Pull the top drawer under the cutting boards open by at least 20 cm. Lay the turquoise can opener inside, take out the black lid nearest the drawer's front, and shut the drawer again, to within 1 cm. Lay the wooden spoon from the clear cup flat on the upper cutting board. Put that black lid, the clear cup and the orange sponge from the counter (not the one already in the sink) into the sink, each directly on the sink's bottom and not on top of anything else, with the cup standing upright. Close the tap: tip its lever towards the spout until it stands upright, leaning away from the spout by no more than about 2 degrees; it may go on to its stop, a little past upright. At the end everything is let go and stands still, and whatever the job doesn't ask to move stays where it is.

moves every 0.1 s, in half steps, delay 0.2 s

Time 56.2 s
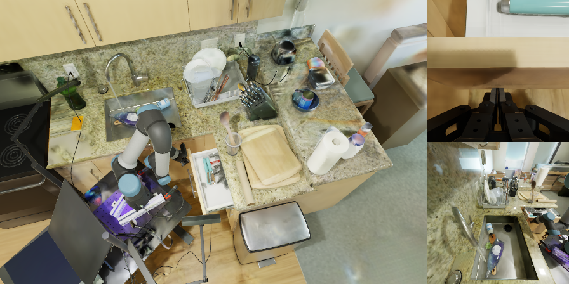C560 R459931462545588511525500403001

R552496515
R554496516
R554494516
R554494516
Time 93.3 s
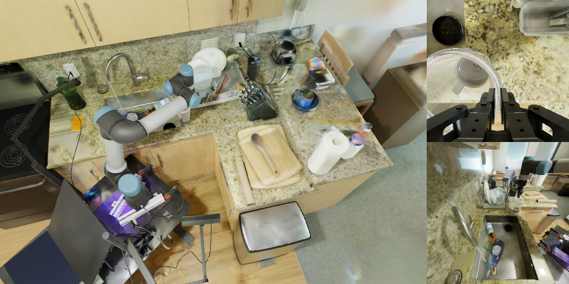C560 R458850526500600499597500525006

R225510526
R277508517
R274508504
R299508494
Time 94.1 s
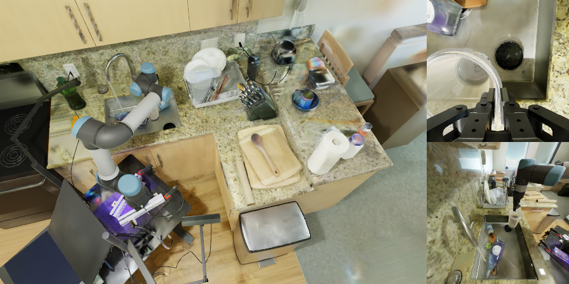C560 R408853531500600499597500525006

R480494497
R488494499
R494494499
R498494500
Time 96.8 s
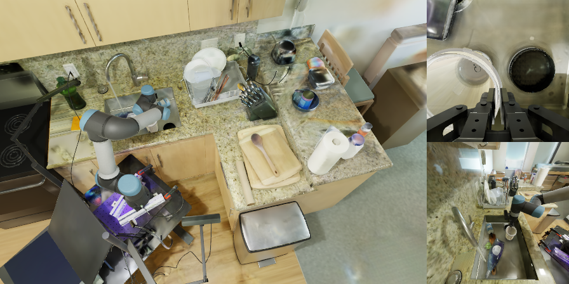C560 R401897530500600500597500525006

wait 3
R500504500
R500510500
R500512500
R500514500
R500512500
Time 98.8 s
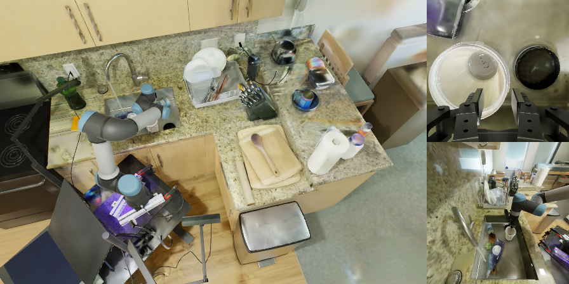C560 R398893528496600499597504525037

R395406467506496534526
R392408464505496536515
R386408460505496538514
R373400455506496543500
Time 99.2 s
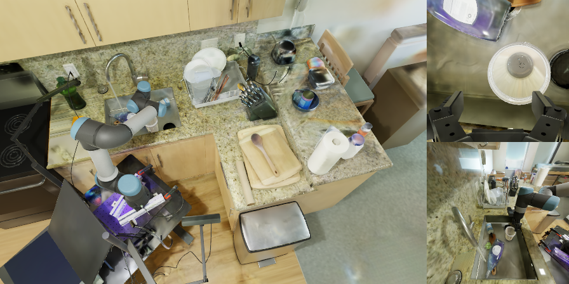C560 R385879524480598501594519527077

R364394451505496545500
R356390449506494547500
R389414459505496536500
R396418463504496534500
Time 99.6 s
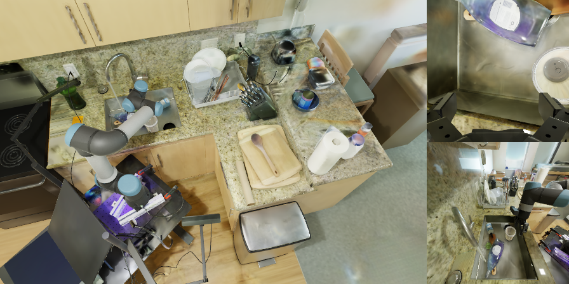C560 R369867518461592503589536529084

R402422464504496534500
R425440472502496525500
R445456480502498517500
R466472487501498511500
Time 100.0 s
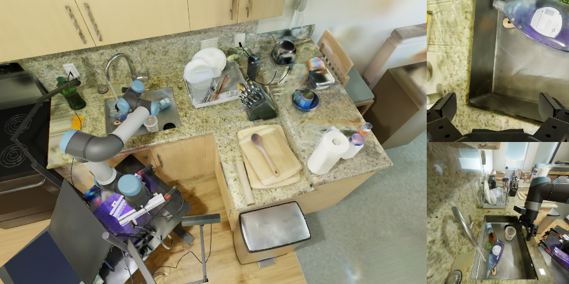C560 R358859514449586503583547531084

R481482493
R489488495
R493492496
R496494499
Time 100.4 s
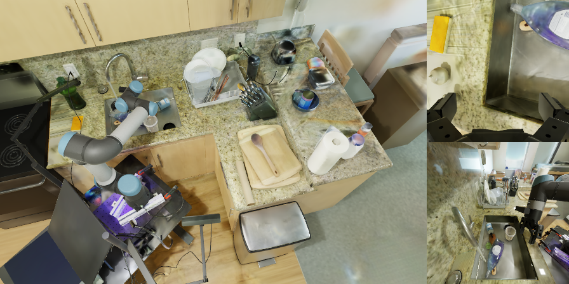C560 R353855513445583503580552531084

R498496500
hold
hold
hold
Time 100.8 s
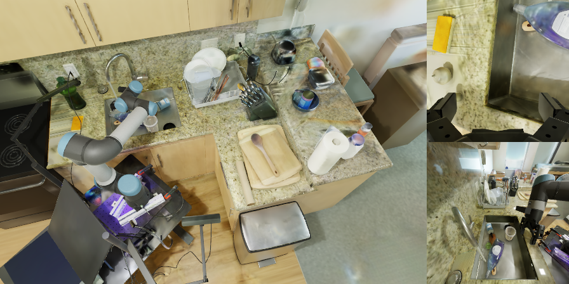C560 R352854512444583503579552532084

hold
R497504503501500496500
R488518507498498491500
R469536515498498483500
R448558526497498472500
R423578536498498460500
R395596545502500451500
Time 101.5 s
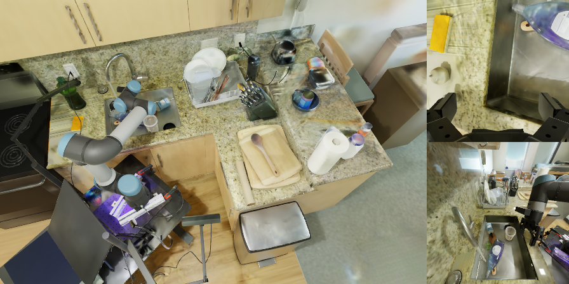C560 R350856513448585503581549532084

R367606552510504447500
R339610558519508443500
R310606554530514446500
R286598546540518450500
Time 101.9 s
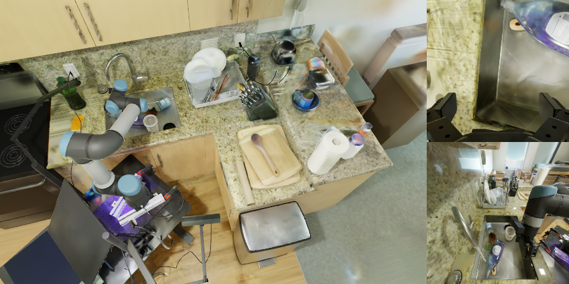C560 R339866518464593503588533533084

R265588532550524459500
R251574512557526471500
R305552502546520483500
R306540483548522492500
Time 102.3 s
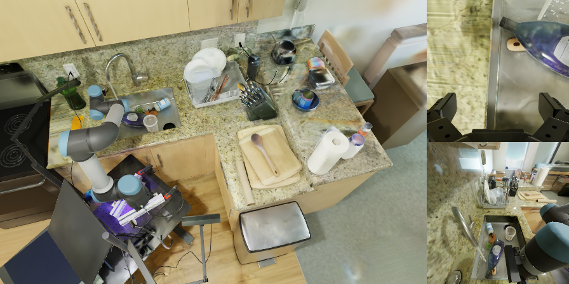C560 R311879524488597522595506529084

R311532466548520500500
R310526451548522506500
R320522443545520510500
R346516442540518512500
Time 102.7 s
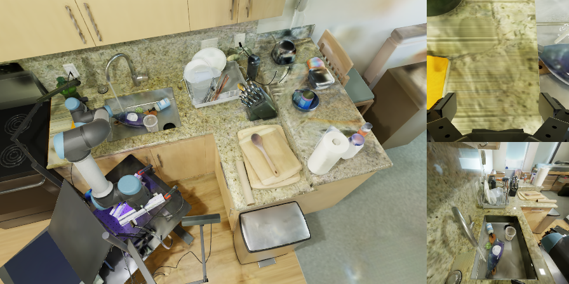C560 R290883523493592540597497522084

R387512450530514512500
R427508465518508509500
R458508479511506505500
R480508489505502503500
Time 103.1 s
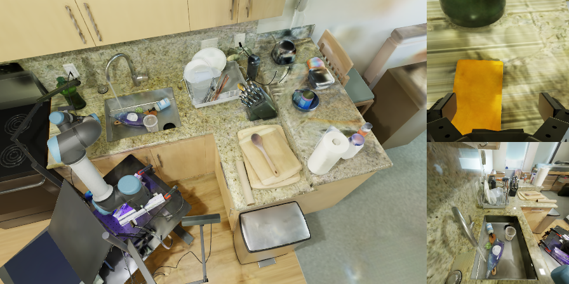C560 R271884516493583555599499515084

R491508496
R496506499
R500508500
R500508498
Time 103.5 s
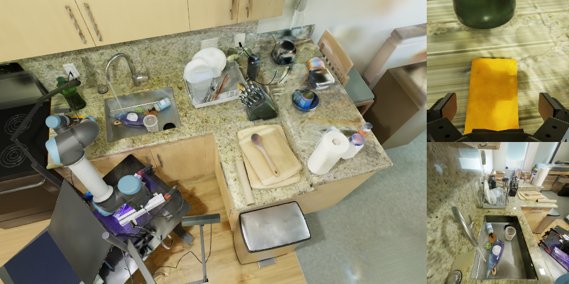C560 R267884515492581558599500513084

R502506499
R502504499
R502504499
hold
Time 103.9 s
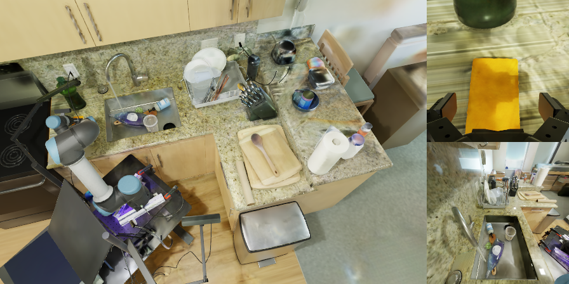C560 R267885515492581559599500513084

hold
hold
hold
hold
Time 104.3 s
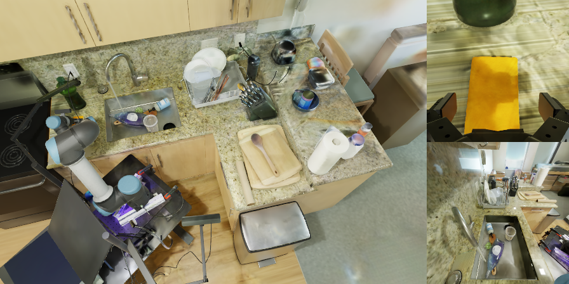C560 R267886514492581558599500513084

R497506505500502500500
R495514511
R492522516
R489526520500504500500
R488528524
R488528524
R489520520
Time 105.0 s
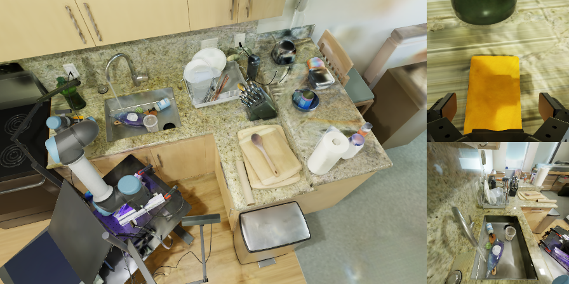C560 R266888515493581558599500512084

R491518520500504500500
R493518519
R495516519
R495518519
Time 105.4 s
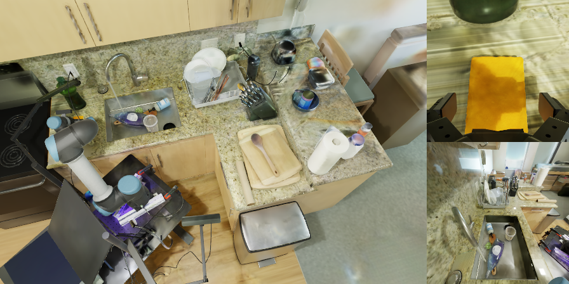C560 R265892518494581558599500511084

R497516518
R497514518
R497512518
R497508514
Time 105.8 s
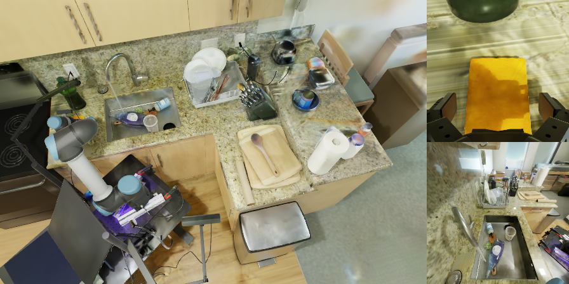C560 R265894519495581558599500510084

R497508514
R497506512
R497506512
R497506512
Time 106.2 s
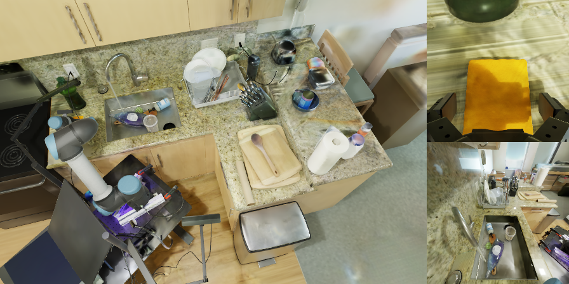C560 R265896520495581558600499510084

R497506512
R497506512
R497506512
R498504510
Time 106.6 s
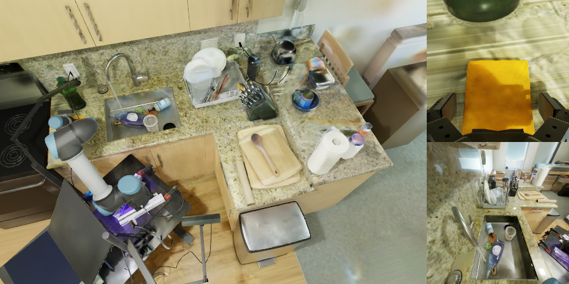C560 R265897521495581558600499510084

R498496508502500500460
R499490506502500500460
R499484506502500500460
R499480506
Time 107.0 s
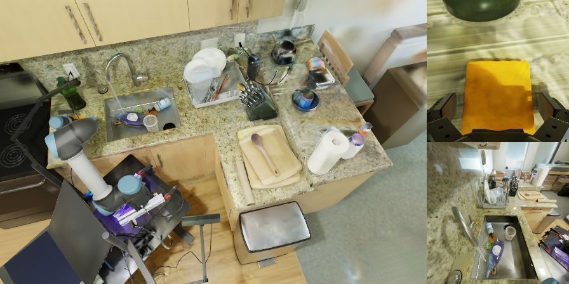C560 R265898522495581558600499510084

R499480506501500502460
R499482504500500502460
R499486504501500502460
R499488504502500500460
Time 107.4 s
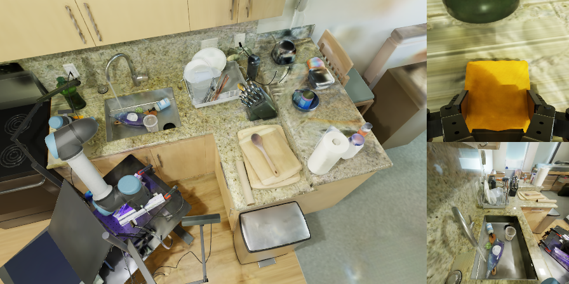C560 R265897522495581558600499510057

R497488503
R497488503
R497490503
R497492503
R498494501
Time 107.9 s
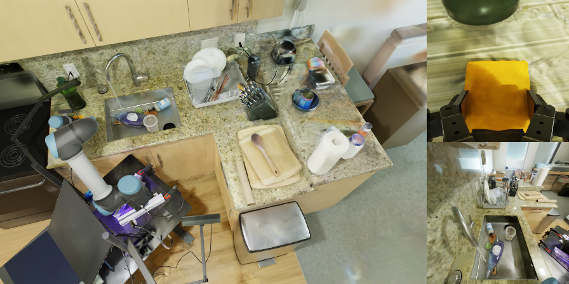C560 R265896522495581558600500510057

hold
hold
hold
hold
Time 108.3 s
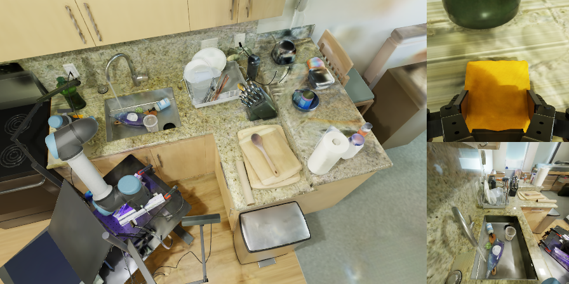C560 R264895523495581559600500510057

hold
R492500506
R484498513
R479488511
R476480506
R500454485496500501490
R524428469492502500490
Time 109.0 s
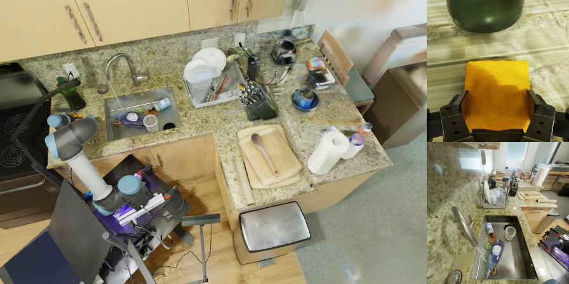C560 R263894524494580559600500510057

R568410470487504501490
R603402475484506500490
R633402482480506499490
R648402488478508498490
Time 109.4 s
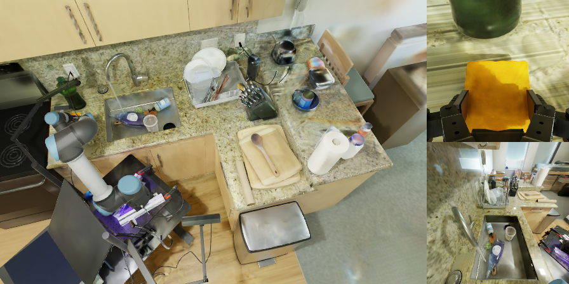C560 R265886521494582557600500510057

R657404493476508498490
R621428494482506499490
R623428495482506499490
R617434495482506499490
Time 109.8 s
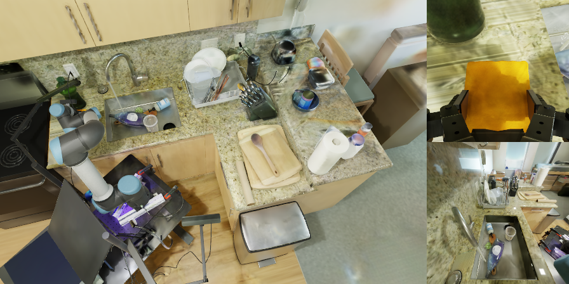C560 R281873520496587550600500507057

R619432495482506499490
R592450497485504500490
R565468496490502499490
R538484497494502500490
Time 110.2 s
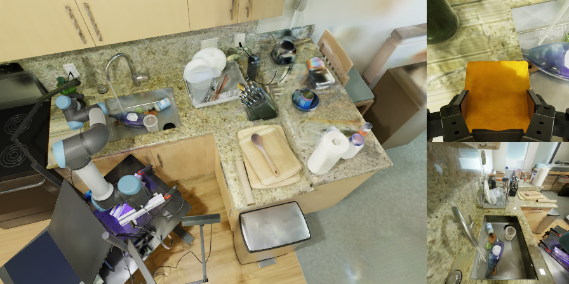C560 R295865520498590544600500505057

R521494497
R511500499
R506504500
R504504499
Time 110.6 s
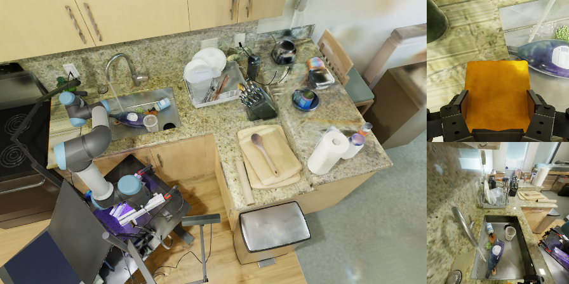C560 R301861520498591541600500504057

R502504499
hold
hold
hold
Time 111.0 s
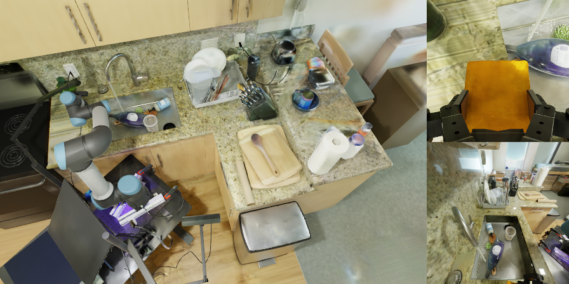C560 R301861520498591540600501503057

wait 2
R522528510498500500490
R585596524492502498490
R666680528485504496490
R655668523485504496490
R705714507480506497490
R656662497484504498490
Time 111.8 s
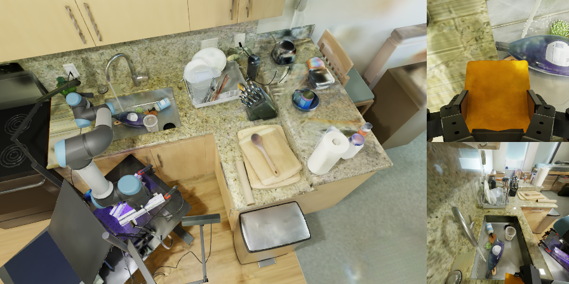C560 R313874522499593537600500502057

R673674478483506502490
R650648470485504502490
R612610473489504501490
R573572480493502502490
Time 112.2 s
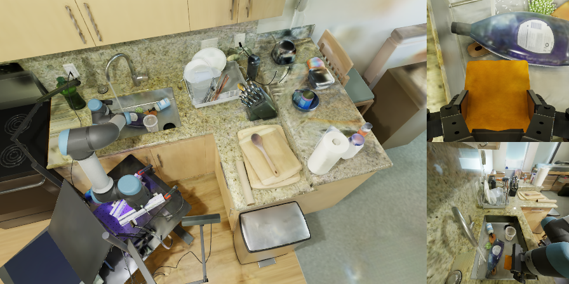C560 R331892522501595531600499500057

R540542488
R518522492
R509512496
R504508499
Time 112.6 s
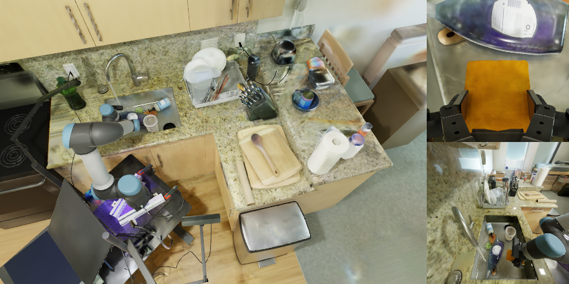C560 R342903519500596528600500499057

R502506500
hold
hold
hold
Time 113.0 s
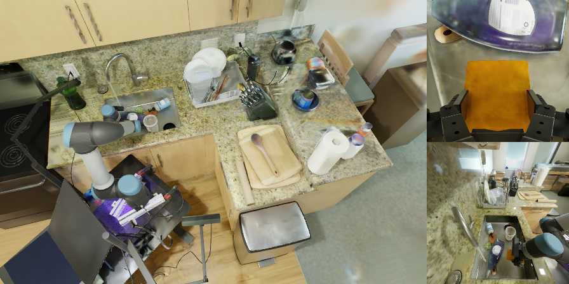C560 R343904519500596528600500499057

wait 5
R499530504
R499598506
R499666504
R499684496
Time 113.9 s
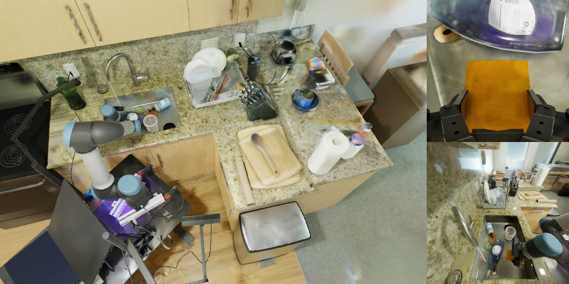C560 R343906520500596528600500499057

R500648492
R501600490
R501556490
R500530492
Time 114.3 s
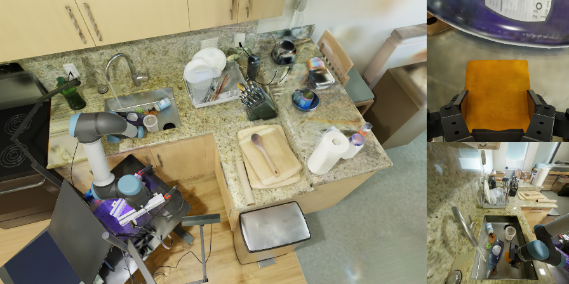C560 R343924520500596528600500499057

R500516494
R500508494
R501504496
hold
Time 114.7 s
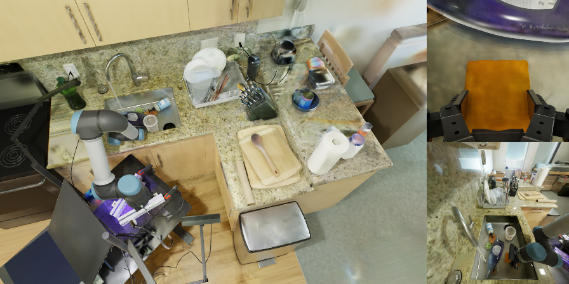C560 R343928520500596528600500499057

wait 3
R500504500
R500510500
R500514500
R500514500
R500512500500500500528
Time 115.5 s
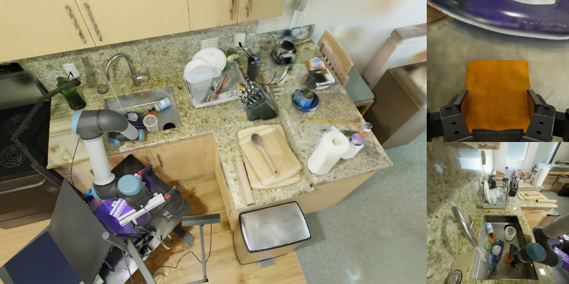C560 R343929519500596528600500499057

R500506500500500500528
R500504502500500500528
R500502502500500500528
R500484502500500500521
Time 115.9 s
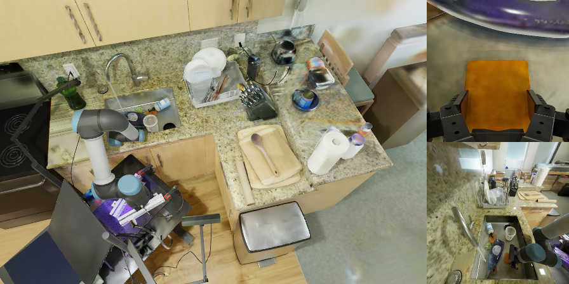C560 R343931519500596528600500499063

R500468502500500500507
R508444518506498500460
R514424535512498501460
R519424546516496502460
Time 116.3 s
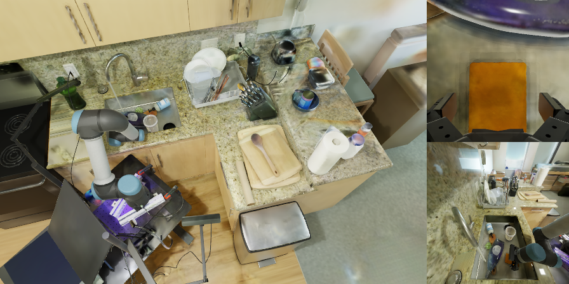C560 R343930519500596527600500499084

R521430553518496503490
R518448544516496502460
R512464532512498501474
R507476520508498500485
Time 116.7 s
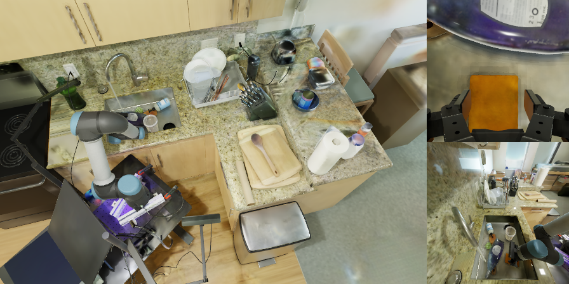C560 R344922523499595532600501501050

R505484514504498501486
R504488509
R502490509
R500492506
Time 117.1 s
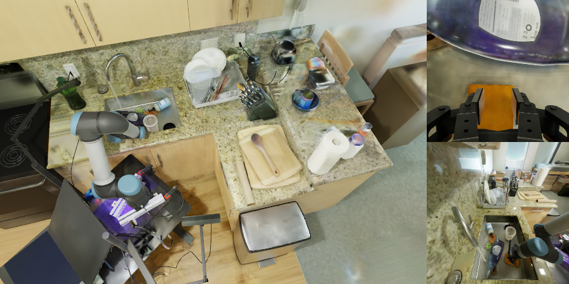C560 R346920525499594535600501502030

R501494504
hold
hold
hold
